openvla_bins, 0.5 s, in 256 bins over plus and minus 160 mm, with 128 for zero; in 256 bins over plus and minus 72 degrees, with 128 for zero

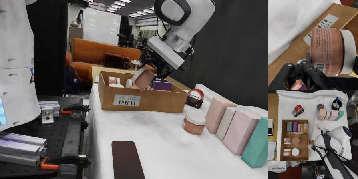R 53 -62 673, -51 61 60, -72 -69 9, 70. Camera 347, 19 -93 -31

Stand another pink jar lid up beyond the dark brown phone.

190 172 102 138 161 173 85
